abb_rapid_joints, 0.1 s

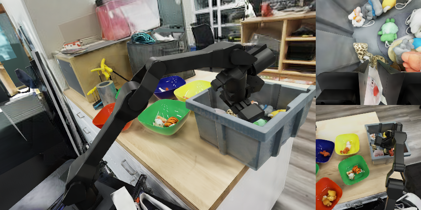R joints -44 139 133 -66 -22 4, 431 -325 112, 45 8 -89, -61 -69 -38, 15. Camera -116 -421 465, 71 53 -47, 49 -84 -21
MoveAbsJ [-43.7,139.2,132.7,-66.5,-21.6,4.2], vmax, fine, tool0;
g_MoveTo 15.4;

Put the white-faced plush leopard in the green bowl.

MoveAbsJ [-44.0,139.0,132.5,-67.8,-19.9,-5.8], vmax, fine, tool0;
g_MoveTo 0.0;
